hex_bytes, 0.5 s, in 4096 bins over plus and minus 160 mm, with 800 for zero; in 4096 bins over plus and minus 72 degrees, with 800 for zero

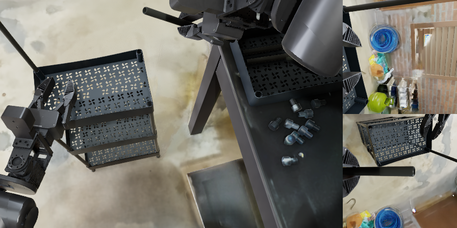R 30 535 390, -49 78 38, 9 -39 92, 13. L -275 730 355, 14 22 97, 99 -3 -14, 42. Camera 1467, 0 94 35, 100 0 0

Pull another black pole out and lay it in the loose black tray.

20B88A55C94A5EA6B1FFF71A3879889378157D48DF
